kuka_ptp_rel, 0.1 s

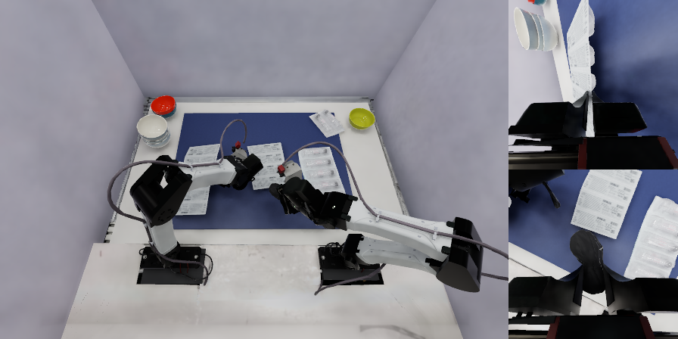R joints 60 61 39 -26 22 24, 178 -93 119, 63 33 -71, 47 -88 0, 36. L joints -46 107 63 -42 -55 -23, 295 182 64, 61 53 -59, -9 -69 -72, 7. Camera -113 14 851, 48 0 -88, 0 -100 0

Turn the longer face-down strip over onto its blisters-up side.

R: GRIP(24.7)
L: PTP_REL {A1 1.21, A2 -5.36, A3 -0.02, A4 -0.39, A5 5.50, A6 0.83}
L: GRIP(0.0)
